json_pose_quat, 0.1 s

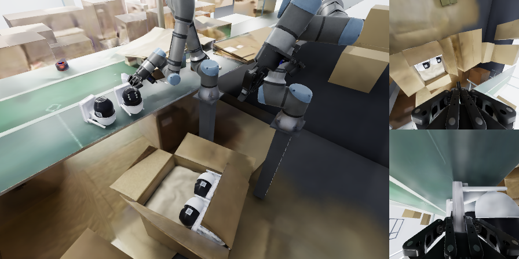R 398 -622 125, 79 -26 -56, 25 96 -9, 25. L 505 150 403, 50 -26 -82, 84 -8 54, 0. Camera 1049 344 756, -61 -43 -66, -57 82 0
{"right": {"position": [0.398, -0.622, 0.125], "rotation": [0.459, 0.090, 0.878, -0.100], "gripper": 0.025}, "left": {"position": [0.505, 0.150, 0.403], "rotation": [0.274, 0.725, 0.622, 0.113], "gripper": 0.000}}

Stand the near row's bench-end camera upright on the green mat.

{"right": {"position": [0.362, -0.667, 0.117], "rotation": [0.472, 0.116, 0.861, -0.147], "gripper": 0.000}}
